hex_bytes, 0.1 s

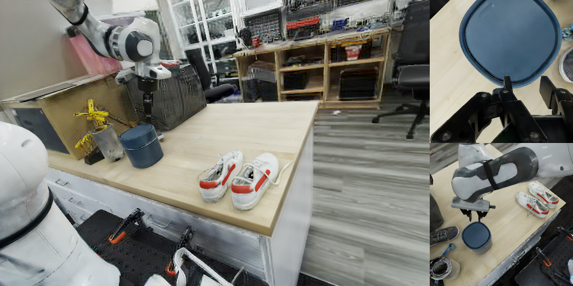R -330 253 801, -34 94 -2, -23 -7 97, 38. Camera 431, -10 47 88, 98 21 0

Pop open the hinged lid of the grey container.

88F7E28147E774B7EAC41
